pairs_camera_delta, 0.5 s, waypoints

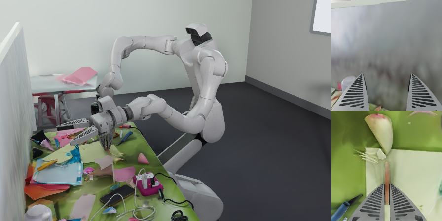R -324 203 1777, -7 89 45, -87 17 -46, 10. L -365 90 1190, -80 30 -51, -60 -35 72, 119. Base. Camera 821, 0 -94 -34

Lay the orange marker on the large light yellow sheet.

R: position x=+2 y=-30 z=-10 rotation rx=+0.3 ry=-0.6 rz=-0.7 grip=-10 | L: position x=+0 y=+0 z=+0 rotation rx=-0.1 ry=-0.1 rz=+0.0 grip=-1 | base forward=+0 left=+0 turn_left=+0.0
